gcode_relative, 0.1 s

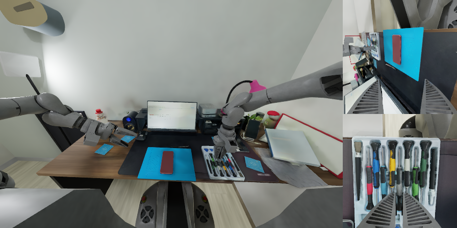R 201 -281 25, 1 0 -100, 4 100 0, 12. L 218 270 158, 21 -76 -62, 0 64 -77, 97. Base. Camera -242 23 573, 89 0 -46, 0 -100 0

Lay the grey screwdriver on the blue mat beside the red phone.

T1 G91 G1 X1.0 Y0.2 Z4.2 A-0.1 B-0.2 C-0.1 S0.0
T2 G91 G1 X0.0 Y0.0 Z0.0 A0.0 B0.0 C0.0 S98.2
